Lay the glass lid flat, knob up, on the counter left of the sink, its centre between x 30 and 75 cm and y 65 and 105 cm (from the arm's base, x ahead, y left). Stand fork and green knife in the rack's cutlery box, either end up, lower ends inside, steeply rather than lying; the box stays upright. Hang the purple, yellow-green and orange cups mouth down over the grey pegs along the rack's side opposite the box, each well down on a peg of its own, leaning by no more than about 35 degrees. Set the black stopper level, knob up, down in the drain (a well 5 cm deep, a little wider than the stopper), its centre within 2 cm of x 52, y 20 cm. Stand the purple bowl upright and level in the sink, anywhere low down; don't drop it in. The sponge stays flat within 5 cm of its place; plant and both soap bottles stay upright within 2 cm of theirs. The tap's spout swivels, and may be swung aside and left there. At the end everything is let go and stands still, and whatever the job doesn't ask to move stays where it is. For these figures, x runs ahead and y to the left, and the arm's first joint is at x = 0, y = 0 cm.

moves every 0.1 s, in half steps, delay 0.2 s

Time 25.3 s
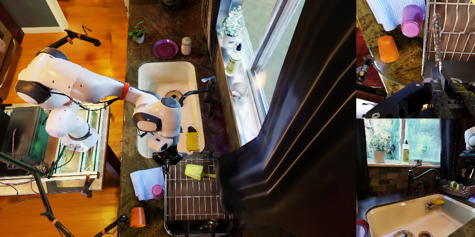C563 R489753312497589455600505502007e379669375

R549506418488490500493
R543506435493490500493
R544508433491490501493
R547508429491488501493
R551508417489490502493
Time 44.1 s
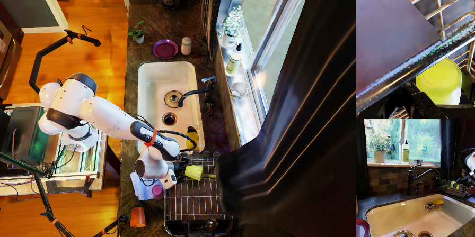C563 R518804326565574518528455585062e403682358

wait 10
R496496500502500503490
R493492500503500510490
R482482501506498522490
R472474504509498532490
R458466508512498541490
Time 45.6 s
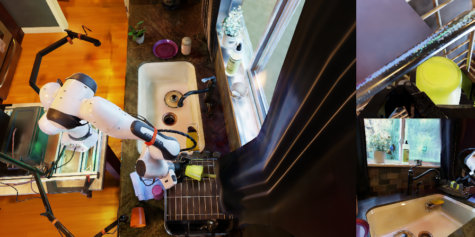C563 R518804326563575519529455584062e403682358

R449458511514500548490
R443452510514500552490
R442450508515500554490
R446450506514506552490
R453452502513510550490
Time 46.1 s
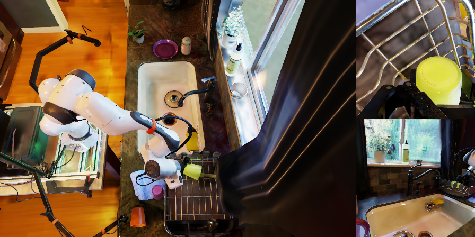C563 R514799328541587526540457581062e401680361

R465452500510520545490
R475450496510528541490
R484448496509538536490
R489448493508542534490
R491448492509544532490
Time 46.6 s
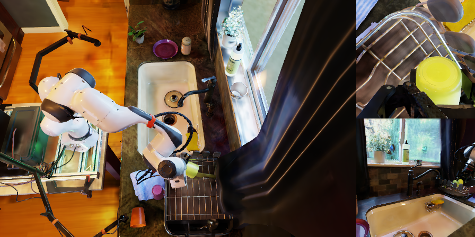C563 R509789329521593531560463571062e400679362

R492448491511544531490
R496452493514546531490
R500454493514546531490
R507462496515546530490
R513466499517544529490
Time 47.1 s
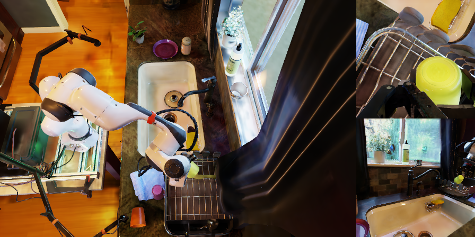C563 R510779329515593534583469547061e401679363

R520472507521546527490
R528474512521546525490
R534478515525546523490
R537480520526546522490
R540482521527546519490
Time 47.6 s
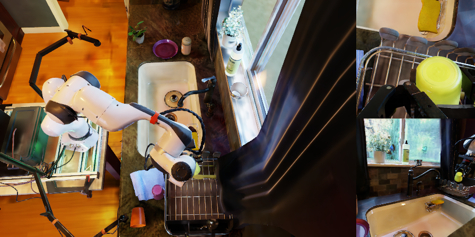C563 R515772331513591540596478517061e404682361

R543484521529546518490
R544484523530546515490
R542482524531546514490
R542482524530546512490
R542482524531546510490
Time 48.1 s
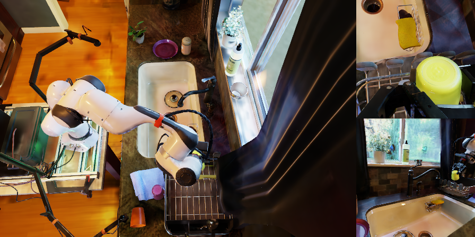C563 R524768336521584550598486484061e408685359

R544484523529546506490
R547486521527546503490
R548492523528546500490
R545498525527548498490
R541502527528548496490
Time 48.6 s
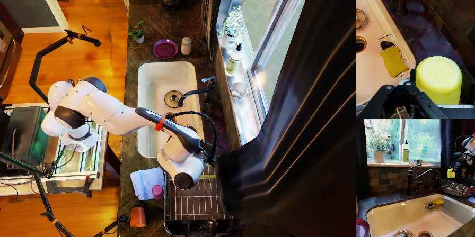C563 R536763342536572559588495452061e410686359

R537504527526548494490
R533504529525548492490
R530504529524548490490
R525504527522546490490
R519506524519540489490
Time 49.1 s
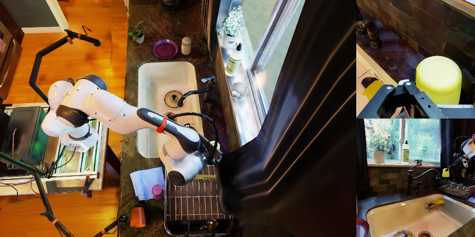C563 R547764346556560557572500430061e410686361

R508506518514532492490
R503506512508526491490
R500504507505522493490
R497502506502518492490
R495502507502516492490
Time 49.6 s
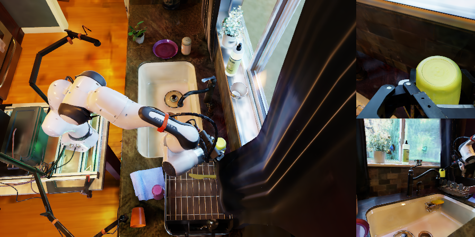C563 R555765350572549549553506416061e410685364

R494502506501514495490
R494504506501514495490
R496504505499514494490
R490504503497510495490
R488504503496504498490
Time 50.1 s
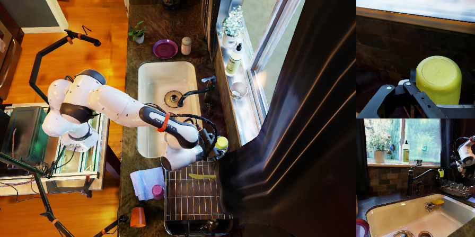C563 R557766352579543543545507411061e411685365

R486502499
R484500496
R484500496
R484500496
R485500497
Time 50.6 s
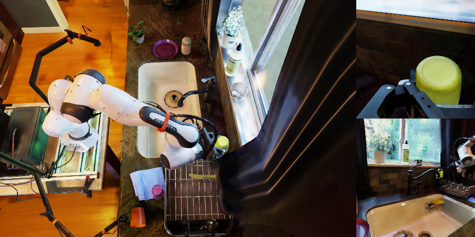C563 R558766353581542541543507410061e411685366

R487498498
R490496499
R495496499
hold
hold
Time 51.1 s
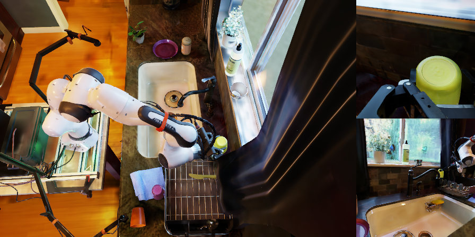C563 R556766352581543540542505410061e409684366

hold
hold
hold
hold
hold
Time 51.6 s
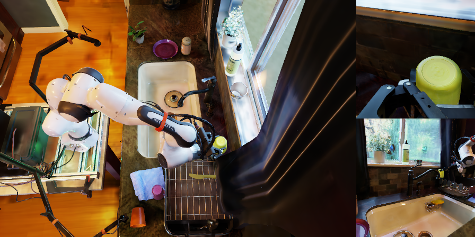C563 R556766352581543540542505410061e409684366

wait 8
R504504500
R504508500
R505514497503500501490
R507520496
R507530496
R508538498
R507544500
R507544500
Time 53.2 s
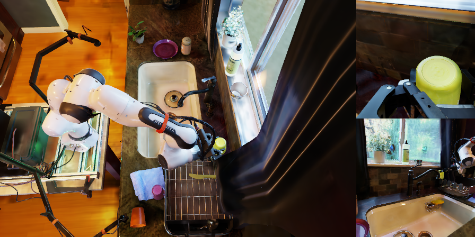C563 R556770352581543540542506409061e410685365

R508544498
R507540496
R506538494
R506536494
R505524497
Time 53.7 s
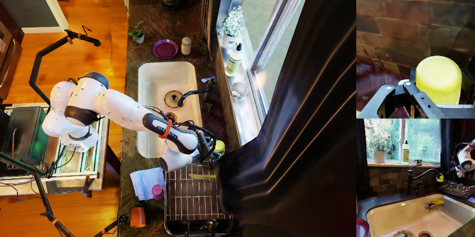C563 R556779351581544540542506409061e414688364

R506520499
R506518499504498495490
R505516501504498495490
R505510501
R505510501
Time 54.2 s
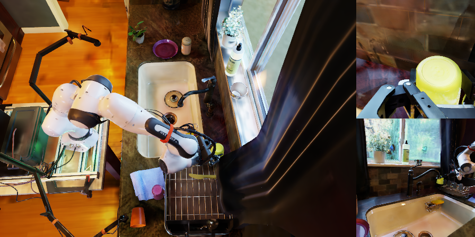C563 R556786350581544539541506409061e416691362

R505508501
R505510501
R504506502
R504506502
R504504502
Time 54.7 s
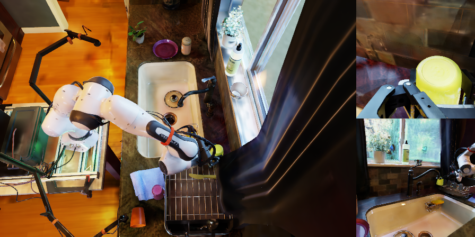C563 R556789350581543539541506409061e417692362

R505500501
R505498501
R505494504
R505494504
R505494504
